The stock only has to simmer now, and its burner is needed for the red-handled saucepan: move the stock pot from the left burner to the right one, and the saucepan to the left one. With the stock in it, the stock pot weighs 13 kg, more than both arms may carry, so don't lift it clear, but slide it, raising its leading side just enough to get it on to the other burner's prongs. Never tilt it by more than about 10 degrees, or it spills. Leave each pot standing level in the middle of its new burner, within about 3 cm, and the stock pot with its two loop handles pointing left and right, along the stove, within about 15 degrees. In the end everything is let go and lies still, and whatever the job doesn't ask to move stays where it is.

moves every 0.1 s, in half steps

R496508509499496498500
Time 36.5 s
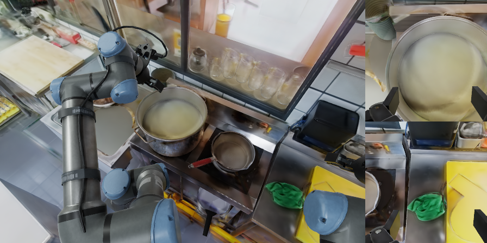C555 R626648310524587542587500450087 L470653402524589538585500448088

R483530534494482494500
R462562571486464490500
R436594601481444484500
R409622620478430480500
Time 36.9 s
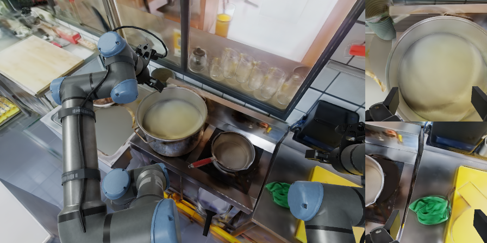C555 R618660323520589541596490474087 L470653402524589538585500448088

R383646622475416475500
R359664614473408472500
R339672593474402469500
R332674567477400470500
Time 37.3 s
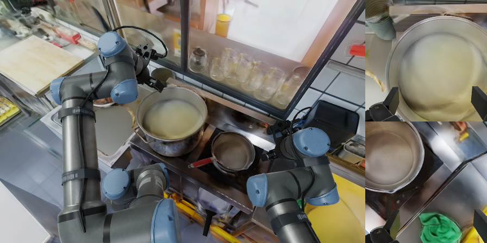C555 R592690343514592536590474534087 L470653402524589538585500448088

R334668539477402470500
R347656515479406470500
R364638497483416473500
R392614485486428478500
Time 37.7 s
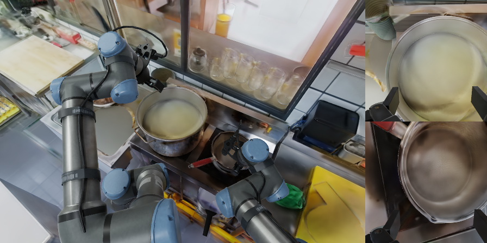C555 R567715346511594531556468576087 L470653402524589538585500448088

R420584481489446483500
R453552485494466490500
R480522494499486494500
R494506499
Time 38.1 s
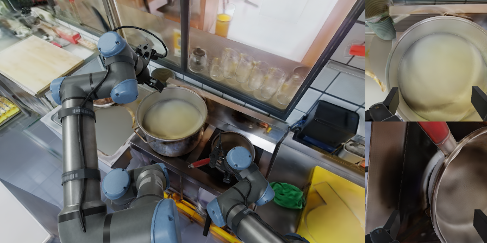C555 R556726343511595530532468589087 L470653402524589538585500448088

hold
hold
hold
hold
R501508502500500500460 L500500500500500500460
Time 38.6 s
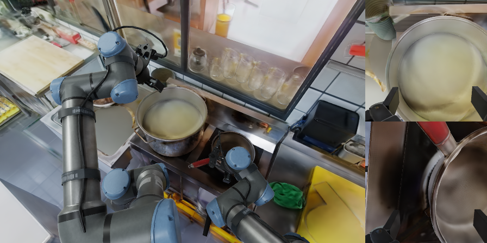C555 R556726343511595530532468589087 L470653402524589538585500448087

R500516504500500500460 L500500500500500500460
R501520506500500500460 L500500500500500500460
R501518506498500501468 L500500500500500500460
R503516505498500501484 L500500500500500500467
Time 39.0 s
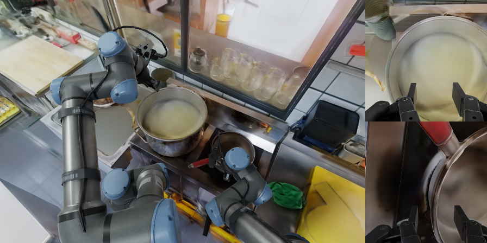C555 R556729344511595529532468589043 L470653402524589538585500448041

R502516503501500502493 L500500500500500500475
R500512504 L500500500500500500487
R502512503
R500510504
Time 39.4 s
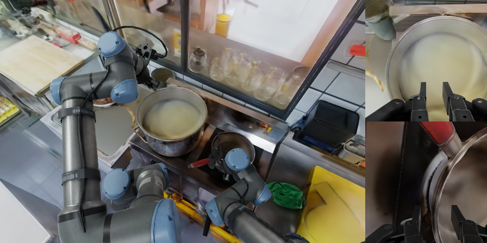C555 R556732345511595530532468589040 L470653402524589538585500448022

R502510503
R501510502
R502508503
R501508502
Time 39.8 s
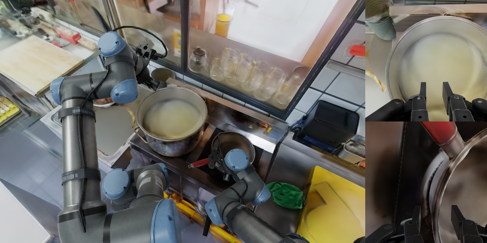C555 R556733345511595530532468589040 L470653402524589538585500448022

R501506502
R501506502
R501506502
R501506502
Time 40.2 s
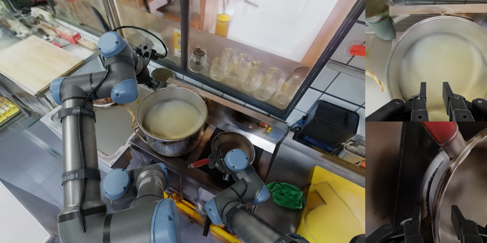C555 R556734346511595530532468589040 L470653402524589538585500448022

R501506502
R501506502
R501506502
R501504502
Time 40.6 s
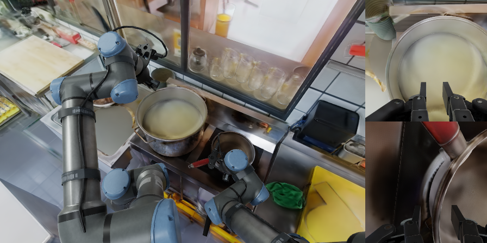C555 R556735346511595530532468589040 L470653402524589538585500448022

R501506502
R501506502
R501506502
hold
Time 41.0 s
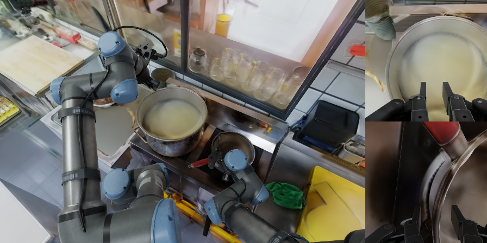C555 R556736347511595530532468589040 L470653402524589538585500448022

hold
hold
hold
R502500499500500500460
R502500499500500500460
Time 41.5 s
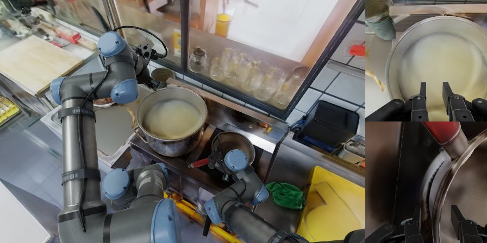C555 R557736346511595530532468589031 L470653402524589538585500448022

R500500500500500500461
R500500500500500500476
R500498500500500500492
R500498500500500500495
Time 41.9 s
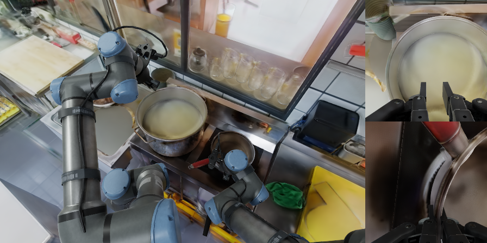C555 R557737346511595530532468589005 L470653402524589538585500448022

R500498500500500500495
R498498501500500500495
hold
hold
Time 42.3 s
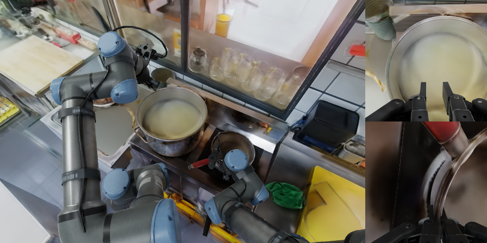C555 R557736346511595530532468589005 L470653402524589538585500448022

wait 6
R501490497
R500478493
R499468491
R499468491
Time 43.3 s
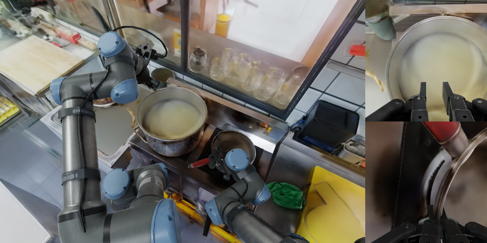C555 R556732345511595530532468589005 L470653402524589538585500448022

R500472493
R500472493
R500470493
R499468491
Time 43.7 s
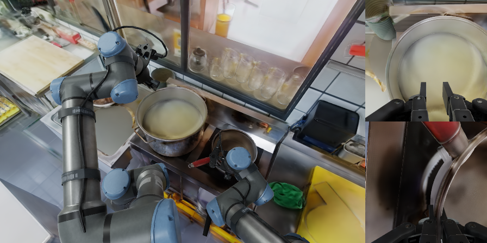C555 R556728344511595530532468589005 L470653402524589538585500448022

R501468490
R499472491
R500482496
R500494500
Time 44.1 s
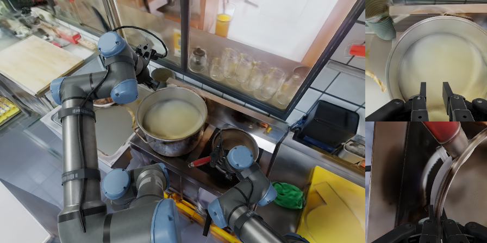C555 R556723342511595530532468589005 L470653402524589538585500448022

hold
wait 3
R512500493
R520500487
R529502482500502500495
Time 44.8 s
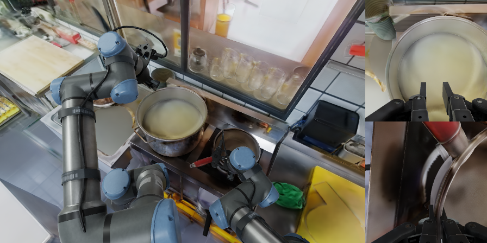C555 R559722341511595530532468589005 L470653402524589538585500448022

R529502482
R530502479
R530502479500502500495
R530504479
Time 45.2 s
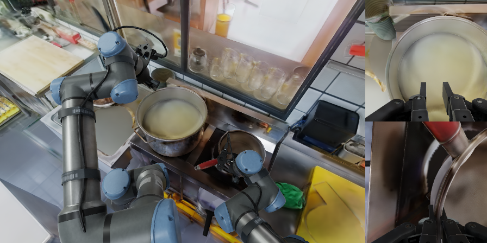C555 R564723338511595530533468589005 L470653402524589538585500448022

R524502482
R523502484497502499495
R524502482
R529502482
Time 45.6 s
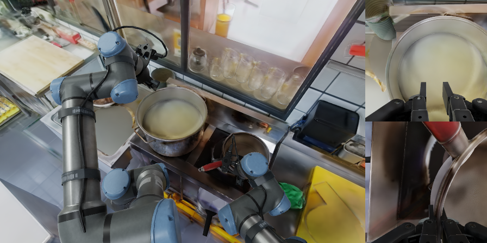C555 R568723335512595529534468589005 L470653402524589538585500448022

R531502481500502500495
R530502479
R530504479
R528502480
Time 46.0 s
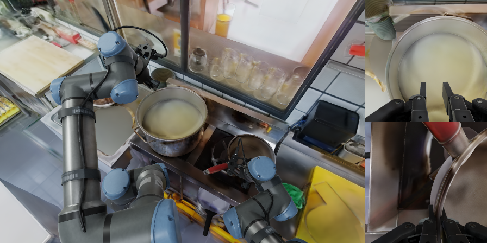C555 R574723332512595529535468588005 L470653402524589538585500448022

R523504484500502500495
R523502484
R524504482
R531502481500502500495
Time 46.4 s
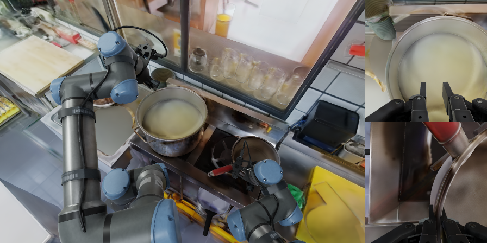C555 R578723330513595530536468588005 L470653402524589538585500448022

R528502480
R528502480
R528502480498502501495
R528504480
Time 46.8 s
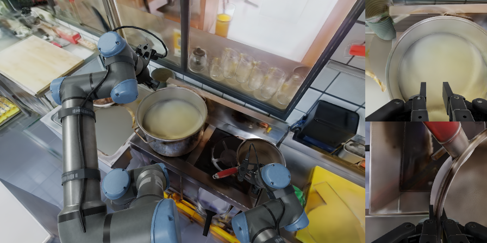C555 R582723327513595530537468587005 L470653402524589538585500448022

R524502482
R523504484
R524502482500502500495
R528504480
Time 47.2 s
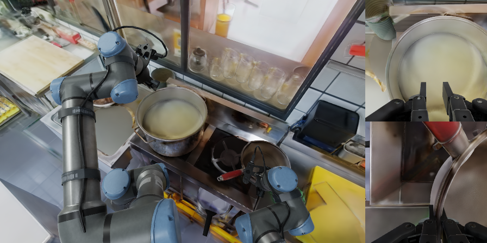C555 R588723324513595529538468587005 L470653402524589538585500448022

R528502480
R528502480500502500495
R528502480
R528502480500504500495
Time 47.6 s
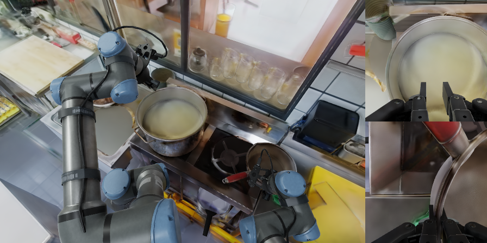C555 R593723321514595529539468586005 L470653402524589538585500448022

R523504484
R521502485
R524502482
R528502480
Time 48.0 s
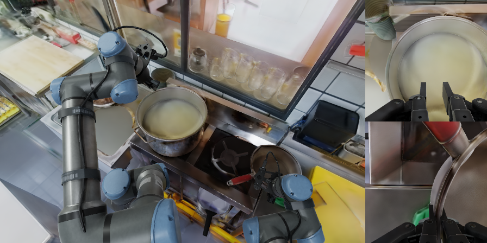C555 R597723318514595529540468586005 L470653402524589538585500448022

R528502480498502501495
R526502481
R528502480
R527500483500502500495
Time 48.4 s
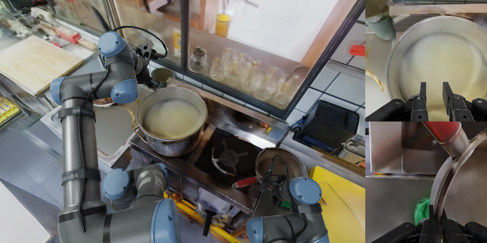C555 R603723315514595528541468586005 L470653402524589538585500448022

R522502486
R522502486
R523502484
R528502480500502500495
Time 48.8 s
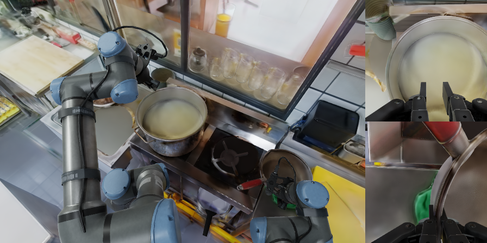C555 R607723312514595528542468585005 L470653402524589538585500448022

R528504480
R528504480
R526502481500502500495
R526502481
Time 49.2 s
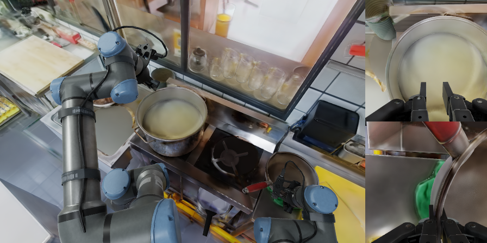C555 R612723309515595528543468585005 L470653402524589538585500448022

R521502485
R523502484498502501495
R523504484
R527502483
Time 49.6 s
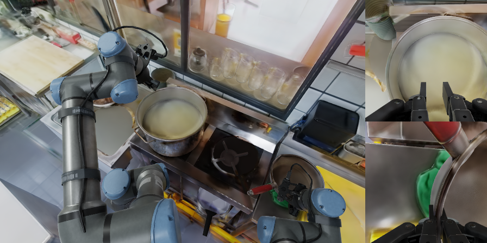C555 R616723306515595528544468584005 L470653402524589538585500448022

R525502484501502502495
R527500483
R527500483
R527500483500502500495
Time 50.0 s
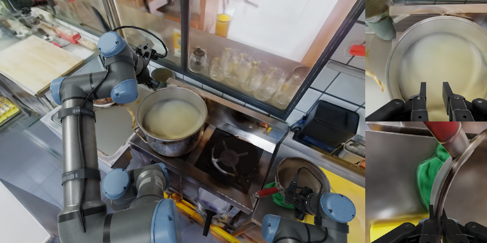C555 R622723303515595528545468584005 L470653402524589538585500448022

R522500486
R522500486
R522500486
R525500484500502500495
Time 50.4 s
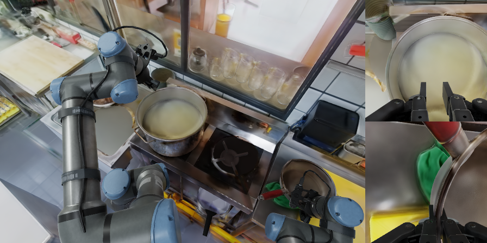C555 R626723300516595528546468583005 L470653402524589538585500448022

R527500483
R528500485
R528500485500502500495
R525500484
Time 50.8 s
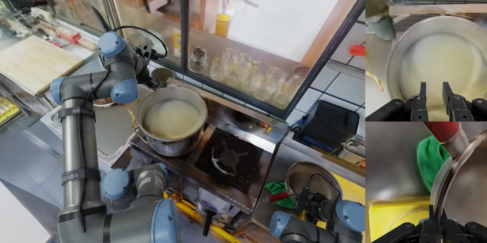C555 R632723297516595527547468583005 L470653402524589538585500448022

R522500486
R522500486
R525500487501502502495
R527500483
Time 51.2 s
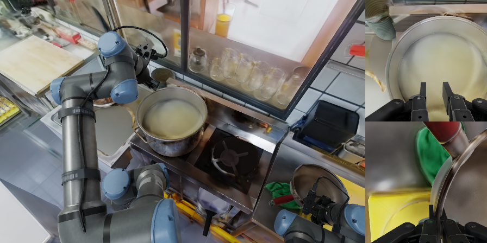C555 R635723294516595527547468582005 L470653402524589538585500448022

R525500484
R525500484500502500495
R527500486
R528500485
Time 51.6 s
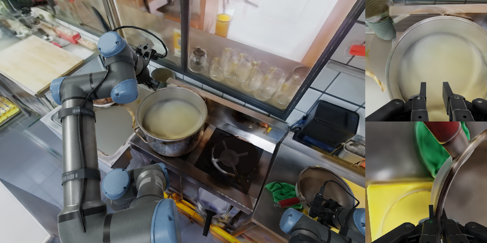C555 R641724291517595527549469582005 L470653402524589538585500448022

R522500486
R522500486500502500495
R522502486
R528502485
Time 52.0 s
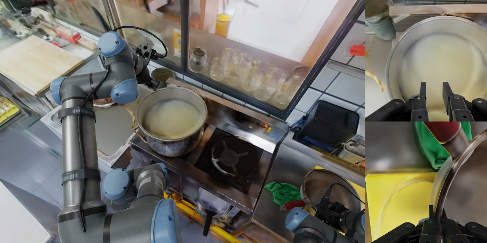C555 R645724289517595526549469581005 L470653402524589538585500448022

R527502483503502501495
R528500485
R525502484
R527502486500502500495
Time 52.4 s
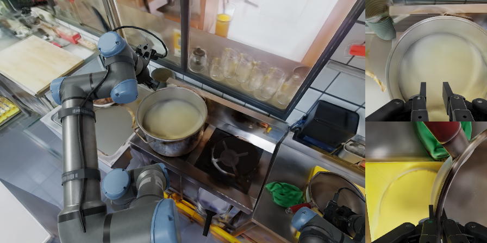C555 R651724285517595527550468580005 L470653402524589538585500448022

R519502488
R520504490
R519508488
R524512485
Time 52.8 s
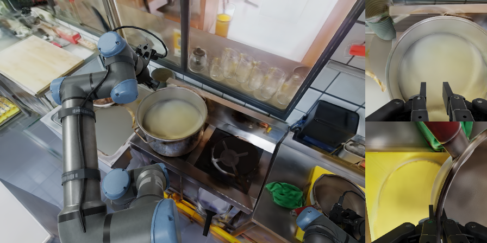C555 R654725283518595527551468580005 L470653402524589538585500448022

R522512486
R521510489500502500495
R520510490
R513506494
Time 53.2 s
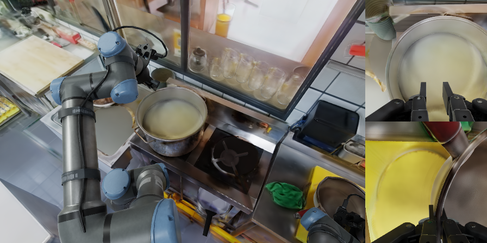C555 R658727281518595526551468580005 L470653402524589538585500448022

R508510495
R505510497
R507516496
R504516495
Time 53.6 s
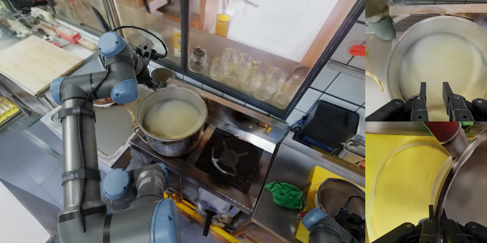C555 R660729280518595526551468580005 L470653402524589538585500448022

R502516496
R502512496
R502512496
R502510496
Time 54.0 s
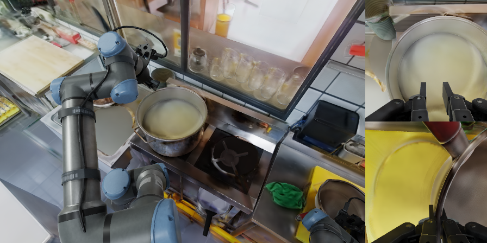C555 R661731279518595526551468580005 L470653402524589538585500448022

R501510497
R499508498
R497510499
R497508499
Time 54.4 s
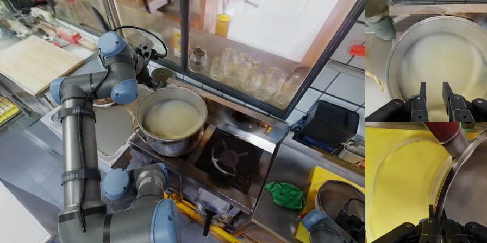C555 R662732279518595526551468580005 L470653402524589538585500448022

R497510499
R500508500
R499508498
R497506499
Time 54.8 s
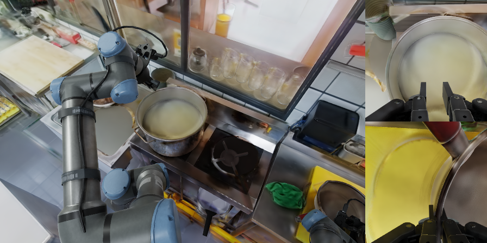C555 R662733279518595526551468580005 L470653402524589538585500448022

R498506501
R497508499
R498508501
R497508499
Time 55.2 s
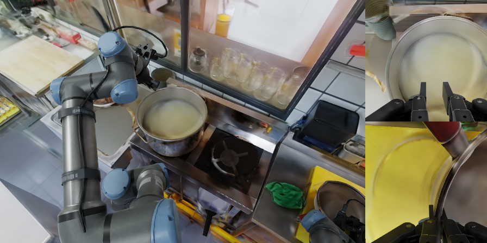C555 R662734279518595526551468580005 L470653402524589538585500448022

R497508499
R497508499
R497506499
R497506499
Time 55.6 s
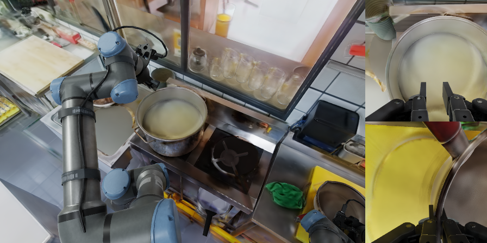C555 R662735279518595526551468580005 L470653402524589538585500448022

R497504499
hold
hold
hold
R497502499500500500519
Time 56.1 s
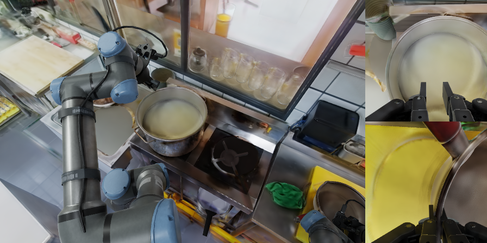C555 R662736279518595527551468580005 L470653402524589538585500448022

R500500500500500500519
R500500500500500500519
R500500500498500501508
hold
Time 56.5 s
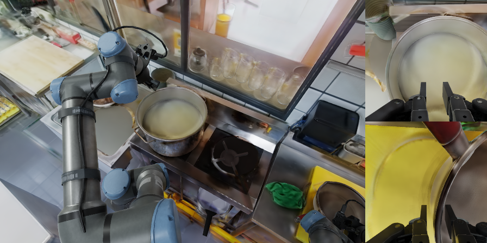C555 R662736279518595527552468580024 L470653402524589538585500448022

hold
hold
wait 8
R498488497
R496478493
